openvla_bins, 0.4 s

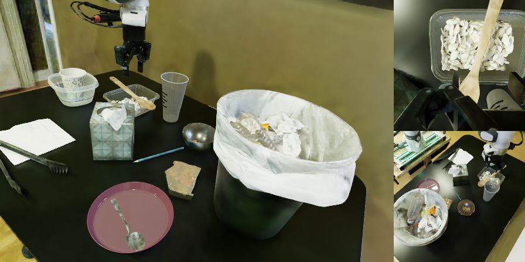R -224 -208 843, -16 82 55, 55 -39 74, 64. Camera 493, 15 -82 -55

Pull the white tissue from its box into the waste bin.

138 151 56 139 66 88 186
